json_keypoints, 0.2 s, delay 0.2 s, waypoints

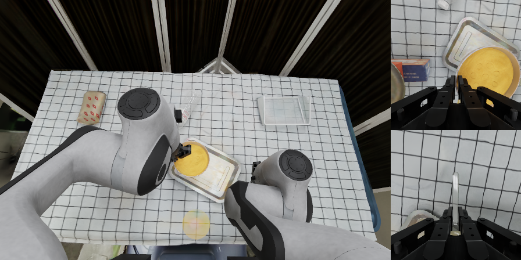R 349 -212 87, 3 -4 -100, -99 -12 -3, 8. L 398 71 211, 0 -11 -99, 4 -99 11, 5. Camera 226 23 843, 39 -3 -92, 3 -100 4
{"right": {"points": [344.4, -207.3, 206.4, 362.6, -210.2, 87.0, 334.5, -213.7, 86.2]}, "left": {"points": [398.0, 83.9, 330.5, 398.6, 58.5, 212.5, 397.5, 83.1, 209.9]}}

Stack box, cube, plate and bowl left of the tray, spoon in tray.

{"right": {"points": [379.4, -142.2, 204.1, 389.1, -143.2, 84.1, 369.1, -141.7, 84.2]}, "left": {"points": [387.8, 151.2, 374.9, 388.0, 123.4, 257.7, 387.6, 143.2, 254.8]}}
